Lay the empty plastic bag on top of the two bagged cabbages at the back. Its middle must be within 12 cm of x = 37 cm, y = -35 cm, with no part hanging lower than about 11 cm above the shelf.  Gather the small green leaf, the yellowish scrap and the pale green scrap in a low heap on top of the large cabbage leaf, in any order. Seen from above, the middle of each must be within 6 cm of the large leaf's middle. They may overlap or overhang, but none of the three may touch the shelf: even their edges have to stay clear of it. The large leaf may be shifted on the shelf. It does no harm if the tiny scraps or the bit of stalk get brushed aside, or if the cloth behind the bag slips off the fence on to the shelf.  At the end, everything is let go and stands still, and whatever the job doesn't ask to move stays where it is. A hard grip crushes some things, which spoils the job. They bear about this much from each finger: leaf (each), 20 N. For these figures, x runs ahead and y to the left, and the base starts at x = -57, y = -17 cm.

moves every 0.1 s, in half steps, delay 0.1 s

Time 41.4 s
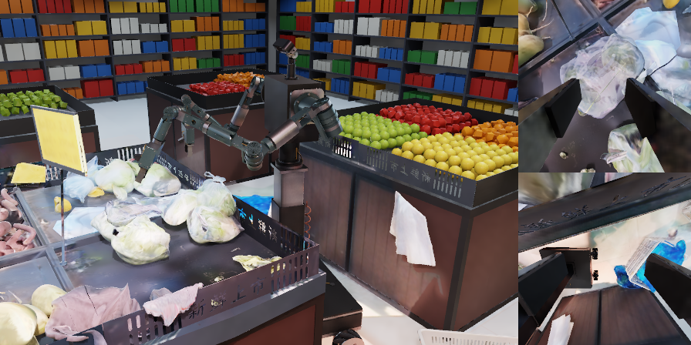C520 R403694856498600502468497595080e460679883 L385659664454589500502500600045e496625647 E500547

hold
hold
hold
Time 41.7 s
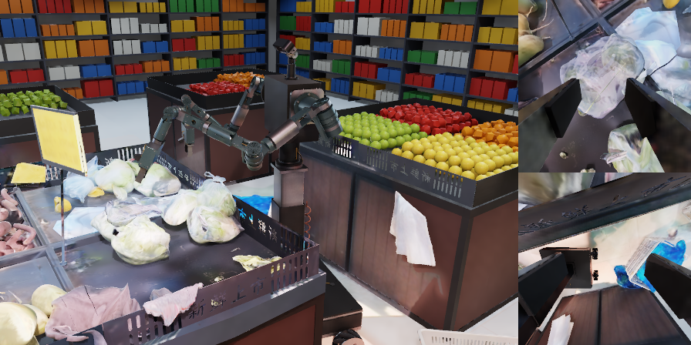C520 R403694856498600502468497595080e460679883 L385659664454589500502500600045e496625647 E500547

done
